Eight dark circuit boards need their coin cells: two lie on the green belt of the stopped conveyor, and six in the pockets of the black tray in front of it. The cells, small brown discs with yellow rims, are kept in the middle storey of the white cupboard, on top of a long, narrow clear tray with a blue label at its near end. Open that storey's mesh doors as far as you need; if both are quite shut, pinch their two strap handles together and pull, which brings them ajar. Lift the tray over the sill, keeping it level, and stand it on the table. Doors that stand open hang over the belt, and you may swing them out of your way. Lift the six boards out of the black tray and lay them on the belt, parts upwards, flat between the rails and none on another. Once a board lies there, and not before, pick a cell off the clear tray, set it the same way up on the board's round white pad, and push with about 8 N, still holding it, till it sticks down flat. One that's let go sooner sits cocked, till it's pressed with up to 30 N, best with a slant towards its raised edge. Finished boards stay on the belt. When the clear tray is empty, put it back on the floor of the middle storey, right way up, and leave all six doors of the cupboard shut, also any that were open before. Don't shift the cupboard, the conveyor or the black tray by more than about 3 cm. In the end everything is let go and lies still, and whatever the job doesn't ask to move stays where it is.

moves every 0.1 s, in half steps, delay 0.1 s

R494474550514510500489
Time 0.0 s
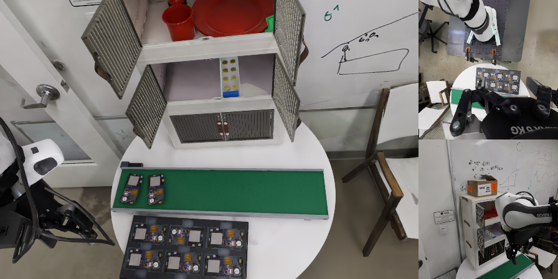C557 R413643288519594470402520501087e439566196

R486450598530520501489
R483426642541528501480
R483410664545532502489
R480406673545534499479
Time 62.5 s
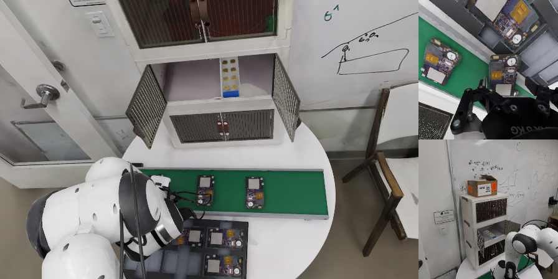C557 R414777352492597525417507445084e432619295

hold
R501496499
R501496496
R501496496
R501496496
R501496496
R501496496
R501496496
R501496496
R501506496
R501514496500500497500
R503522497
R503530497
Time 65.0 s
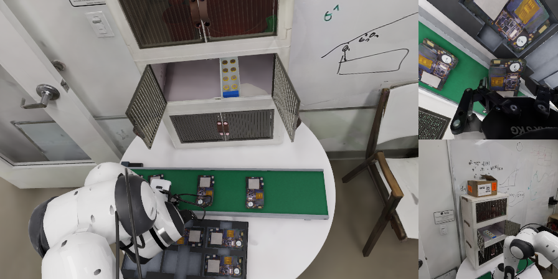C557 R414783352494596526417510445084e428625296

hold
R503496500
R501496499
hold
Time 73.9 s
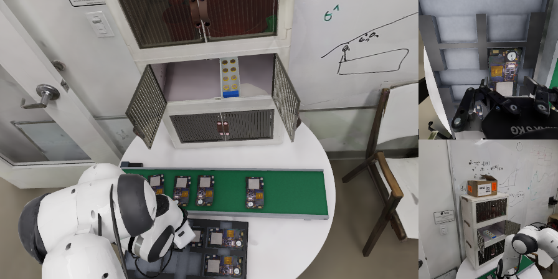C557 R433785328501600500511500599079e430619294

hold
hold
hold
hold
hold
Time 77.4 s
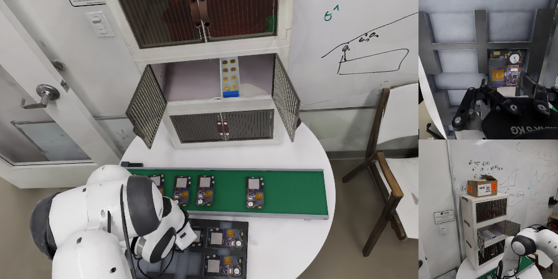C557 R432790328501600500510500600072e431623296

R500498497500500500473
R500498497500500500473
R500498497499500499473
R500462497
R500424497
R506390503499494499490
R509366506497488500490
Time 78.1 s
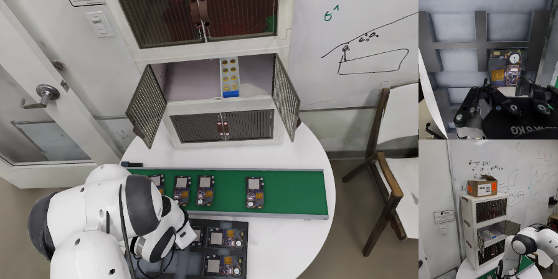C557 R433787329501600501509499600068e431620295

R532386525496462501490
R554414542496438501490
R576450557494420500490
R592476564494414500490
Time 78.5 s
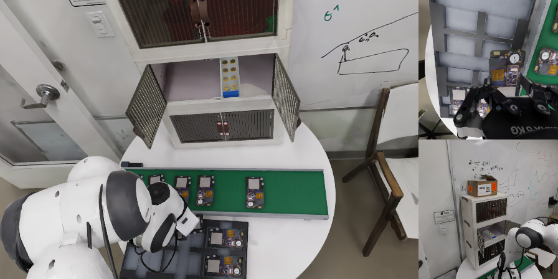C557 R437772335501600502488498599068e433608291

R593492571494410500490
R589500581494408500490
R585502588494408500490
R582508591496408501490
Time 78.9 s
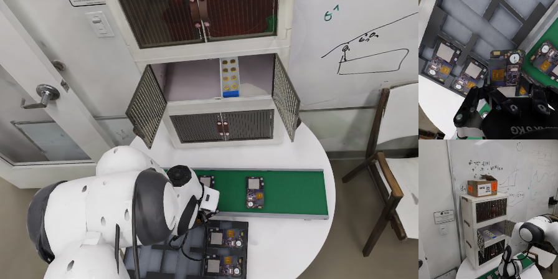C557 R451769344501600501445500583068e444607291

R581514592497408500490
R579518593497406500490
R576522594496406501490
R575524595496408501490
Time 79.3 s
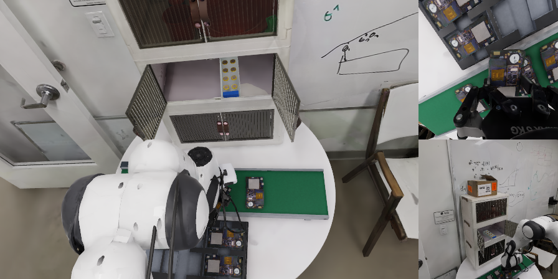C557 R465768355501600501412501548068e455610292

R558548581496426501490
R542570566497446500490
R518578542497468500490
R499576527497482500490
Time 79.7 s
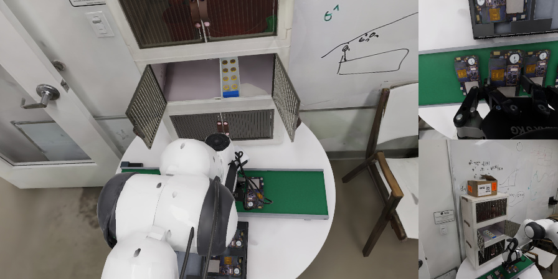C557 R475771365501600501401501514068e464616293

R490556519497492500490
R490534519
R495518520
R496510518
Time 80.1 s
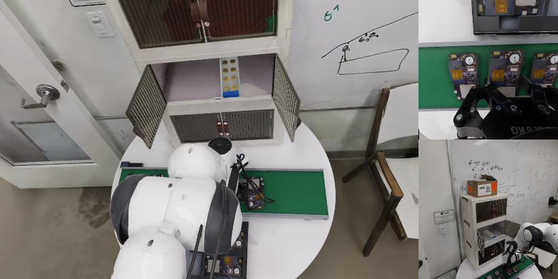C557 R475778366500600500400500509068e465623295

R496510516
R494510509
R496510504
R496508501
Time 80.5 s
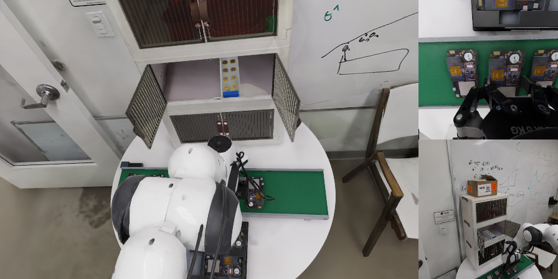C557 R475778368501600500400500509068e465625295

R500504500
hold
R504498499
R504496499
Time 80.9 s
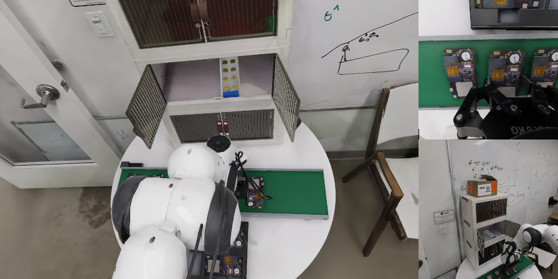C557 R474780368500600500400500508068e465626296

R504496496
R503498497
R501498496
R500498497
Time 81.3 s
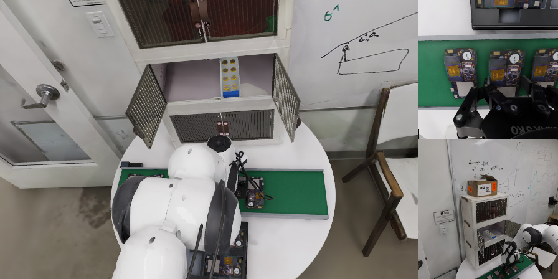C557 R475780368501600500400501508068e465626296

R500498497
R499498499
R499506499
R499514499
R499522499
R500530500
R500526503
R502520507
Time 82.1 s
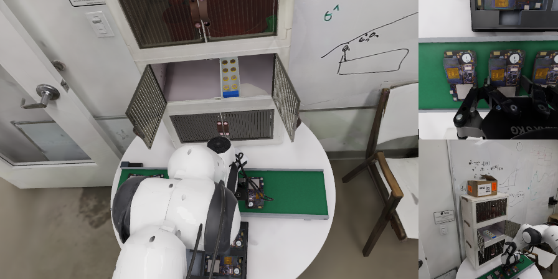C557 R474781367501600499400501508068e465627296

R502514510503502500514
R500510511503502500507
R502508510503502500507
R500506506
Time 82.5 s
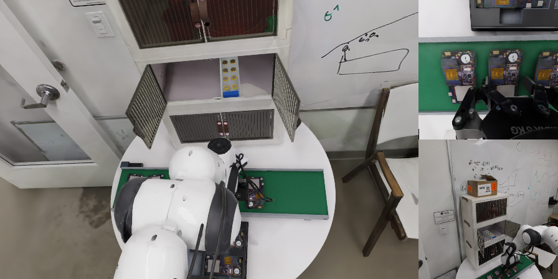C557 R474783367501600499400501508075e465629296

R500506503
R499504501
hold
hold
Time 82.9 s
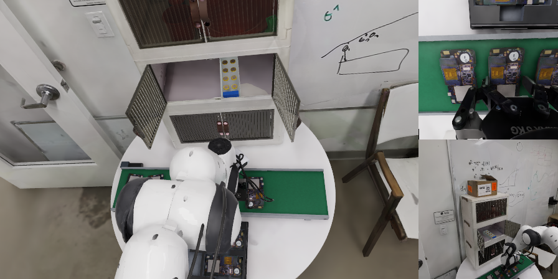C557 R475784368501600499400501509075e465630297

hold
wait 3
R498462493500496500500
R498426490501490501500
R495420462504464504500
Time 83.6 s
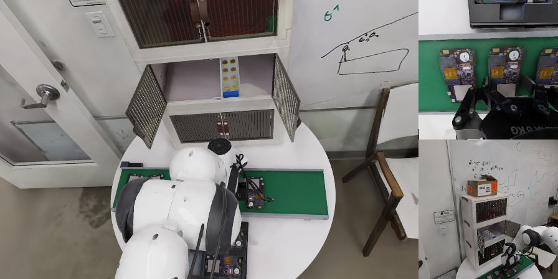C557 R475783369501600500400501509075e465629296

R489422431506438508500
R486444400507418513509
R485462383509408514509
R485474377510402515500
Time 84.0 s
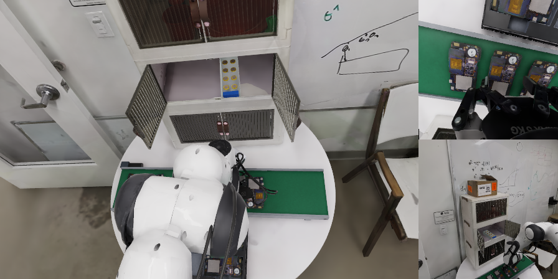C557 R474776364499600504402499482080e470621293

R481478379512400517495
R478476384512398517500
R478474390514398517500
R480472394516398515500
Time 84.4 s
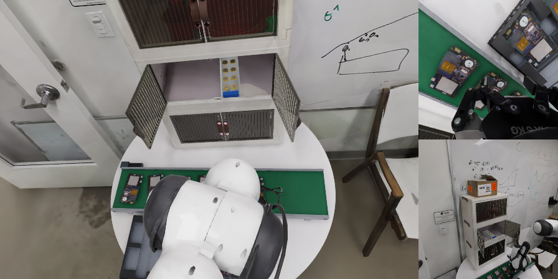C557 R472778347489599505422495438079e483618286

R480472394516398515500
R480480397517398514505
R480488400517398514505
R483514425513422513500
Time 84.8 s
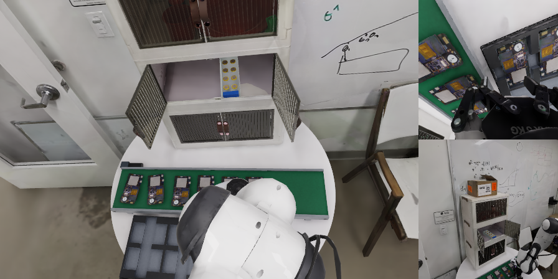C557 R471778332480598504461496408082e495618278

R484538451510446510500
R485544478506468506500
R486544495504480504500
R493528507504486501500
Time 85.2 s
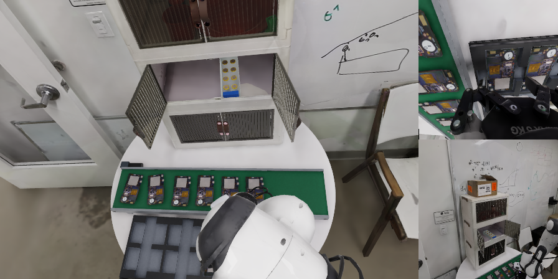C557 R469782323475597501485497401084e501622274

R500516511506490500500
R506504511506492500500
R507498510504492499500
R506496508504492499500
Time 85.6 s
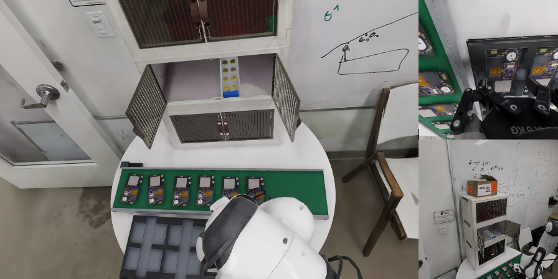C557 R468786323474596501487498401084e502625275

R504496507504492499500
R501496504504494499500
R501496501
hold
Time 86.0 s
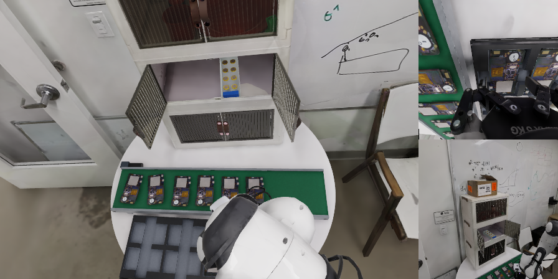C557 R468785324474597502490499401084e502626275

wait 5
R500496497
R500496497
R500496497
R500504497
R500512497
R501520499
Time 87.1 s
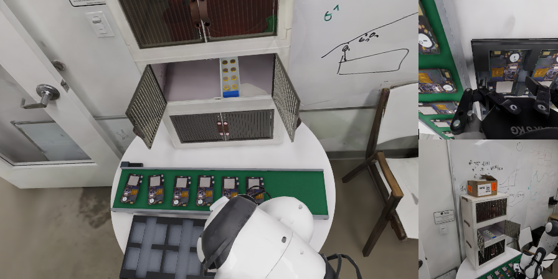C557 R469786324474597502491500400084e501626276

R500526500
R497524503
R496522504
R496520507
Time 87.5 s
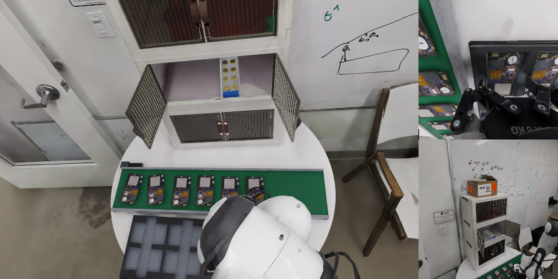C557 R469787323475597502491500400084e501626276

R497518509
R497518509
R497518509
R497518509
R496514507
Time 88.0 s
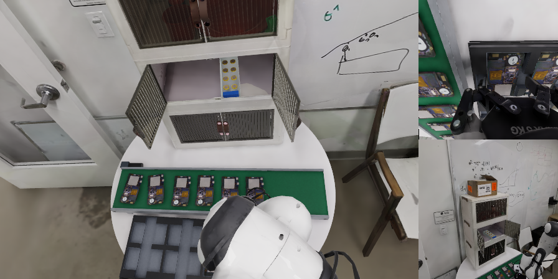C557 R469788323475597502491500400084e501627276

R497508506
R499502504
hold
R499494501
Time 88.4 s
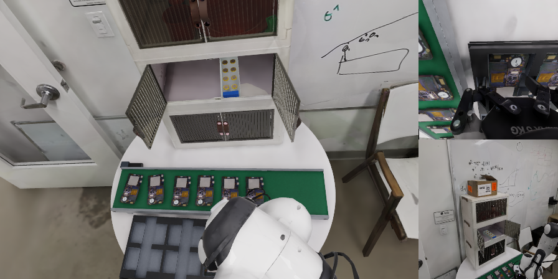C557 R469790324474597502490500400084e501629277

R500494500
R499494499
R499494499
R499494499
R499494499
R500496497
R500496497
R501496496
R501496496499502501460
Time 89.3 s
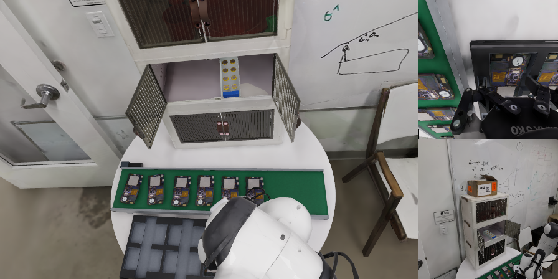C557 R468790325474597503491500400084e501629277

R501496496499502501460
R501496496499502501460
R501496496497500500470
R500498497497500500473
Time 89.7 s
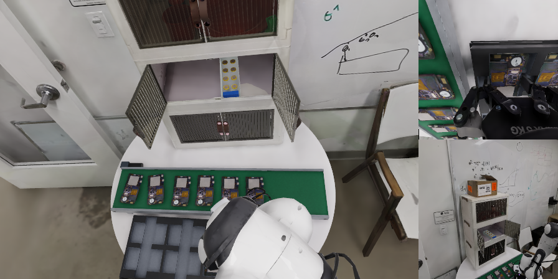C557 R469790325474597503490500400068e502629276

R499498496497500500473
R500462497499500499473
R501426499
R509392503499506499490
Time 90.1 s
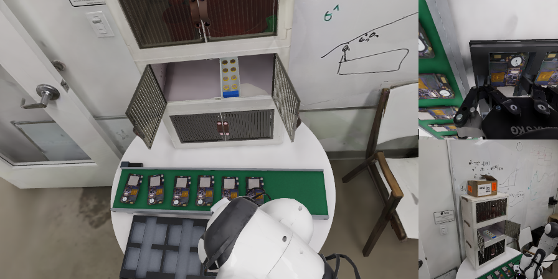C557 R468788325474596503490500400068e502627275

R518372507499512499490
R553396526499538499490
R580428544497564500490
R600464561497582500490
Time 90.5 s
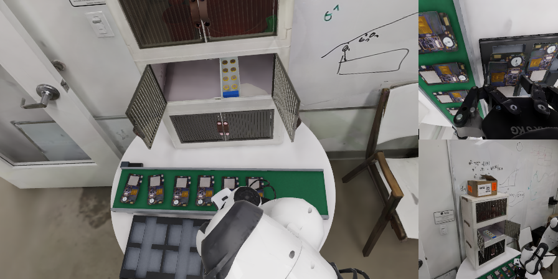C557 R472773328474596506480501402068e503616270

R603490572497590500490
R603502586500592500490
R608508596503594500490
R612514600503596500490
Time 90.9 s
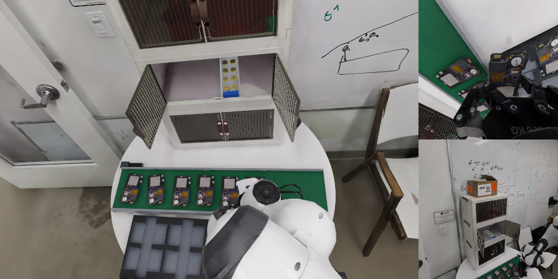C557 R487768336479597514440498420068e504613267

R615520603503596497490
R613524604503596497490
R613526607503596497490
R612530608503594497490
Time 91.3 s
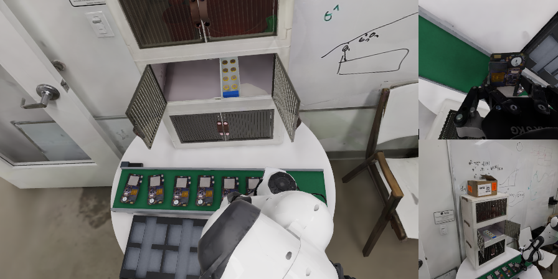C557 R504767348488597521410498457068e502615270

R615532606503594497490
R593556588504574496490
R570580568503554497490
R542588543503532497490
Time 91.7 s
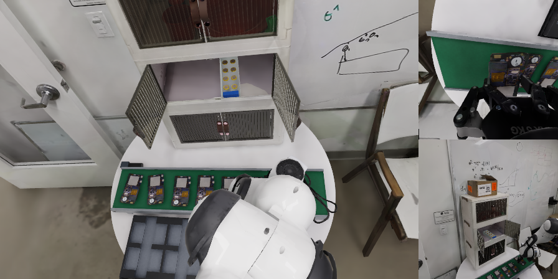C557 R518768360498597525400499498068e497619277

R526584528503518497490
R520564519501510496490
R519544518503506494490
R517528520503504494490
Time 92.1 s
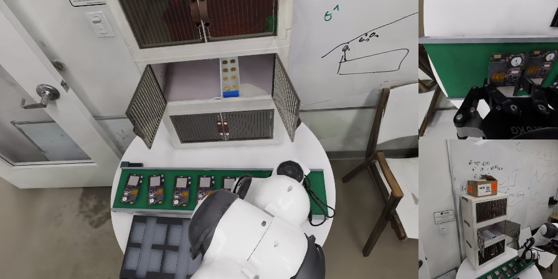C557 R520776362500597524400498507068e496627281

R514520520503502494490
R514520517504502496490
R512522514
R509522511
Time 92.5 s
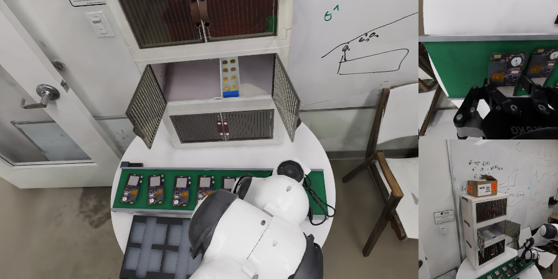C557 R521777363501597525400499508068e496629281

R506518508
R503510506
R503502503
R503496500
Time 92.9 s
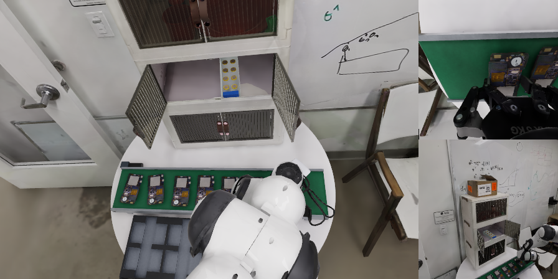C557 R522780365502597526400500509068e495632283

R503494497
R501494496
R499496496
R499496496
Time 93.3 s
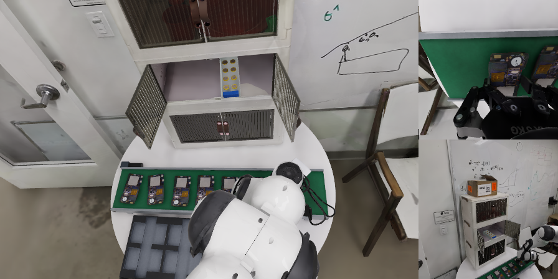C557 R522780365503597526400500509068e495632283

R499496496
R499496496
R499496496
R499496496
R497496497
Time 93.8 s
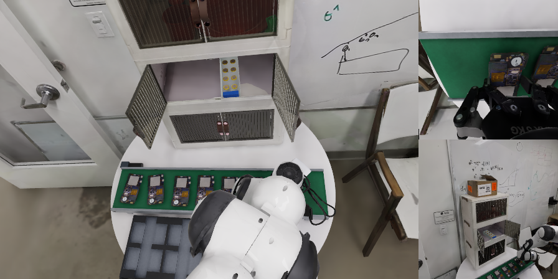C557 R523780365503597526400500508068e495632283

R496496496
R494496497
R494504497
R494510497499502501490
R494518497
R496524499
R497522500
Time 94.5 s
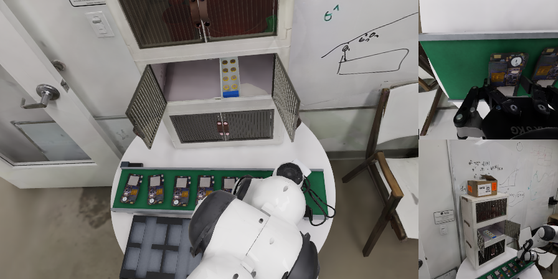C557 R523780364502597526400500508068e495632282

R499520501
R500518503501502499514
R501516504501502499507
R501514504501502499507
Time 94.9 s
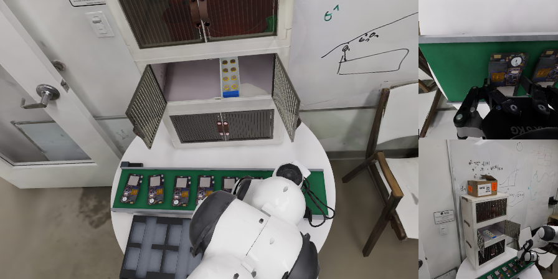C557 R522781364502597525400500509071e495633283

R504512507
R504508507
R504506507
R503502506
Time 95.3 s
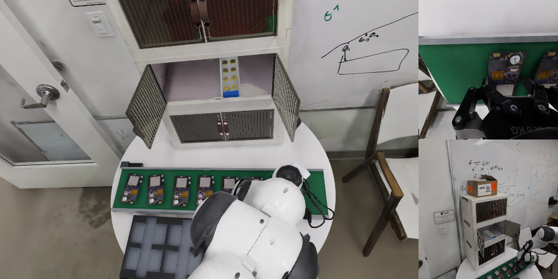C557 R522783364502597526400500509075e495634283

hold
hold
hold
hold
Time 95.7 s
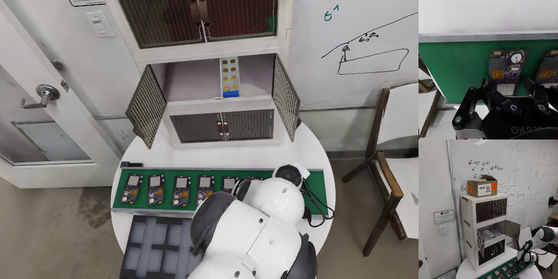C557 R522783365503596526400500509075e495635283

hold
hold
R497462494499498499500
R491426492499494499500
R468418464494468497500
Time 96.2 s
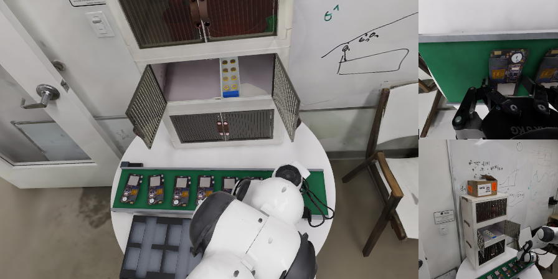C557 R523782365503596526400501509075e495634283

R442420433487442496500
R419440402483420495500
R405460383479408496500
R402470374479402496500
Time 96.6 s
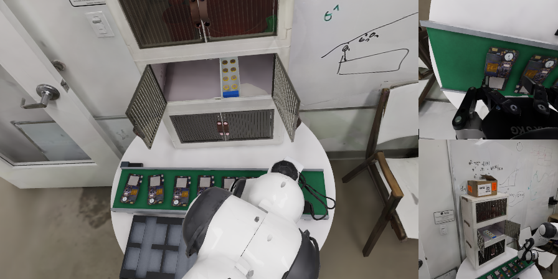C557 R517775361502597524401505485075e494625281

R402474374479400496500
R400472373480400495500
R399472374480398495500
R390472363480400495500
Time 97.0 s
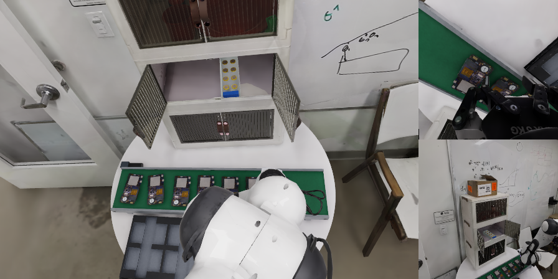C557 R504775346496599514419505442075e494618279

R386474353480400492500
R387478352483412492509
R389478356486424492509
R399478374490436493500
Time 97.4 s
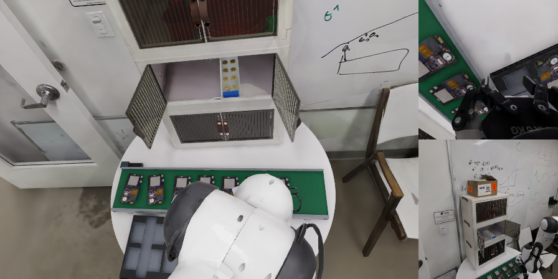C557 R488776327495600503451500413080e489612280

R409476387491444494500
R421476401494452497500
R428476411494458497500
R434488419496464499500
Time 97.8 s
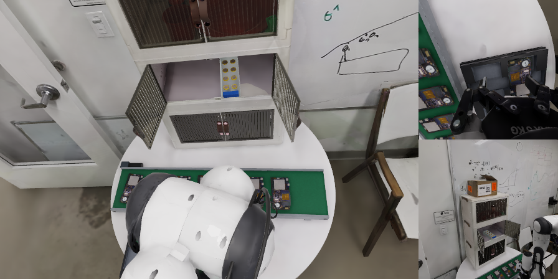C557 R475777312498600498475497403084e476609286

R438498423496466499500
R451522444497476500500
R463546458499482501500
R477552472497490503500
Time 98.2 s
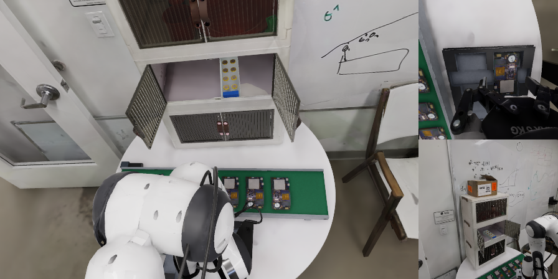C557 R468778304501600496489496401084e463611291

R487552479499494504500
R493538490
R493522496
R490510496
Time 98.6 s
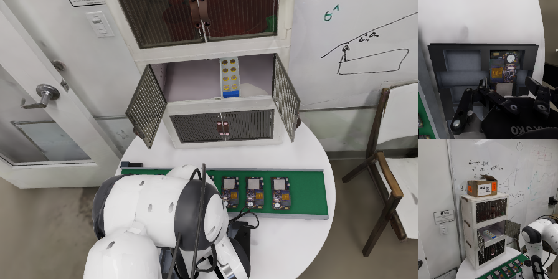C557 R468784301501600495492495400084e459617294

R487504496
R487500493
R487500493
R487500493
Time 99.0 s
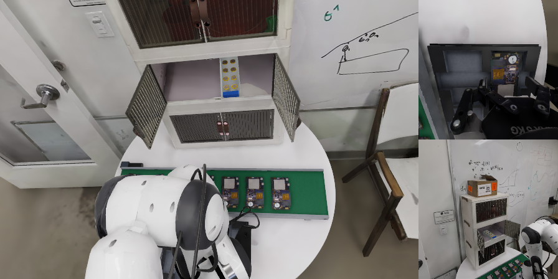C557 R468785302501600496492496400084e459618295

R489500492
R490500493
R491498494
R493498496
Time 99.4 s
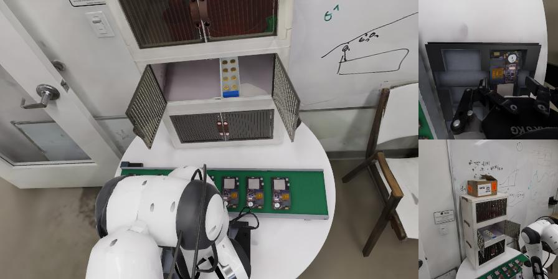C557 R467785301500600496492496400084e459619295

R497496497
hold
hold
hold
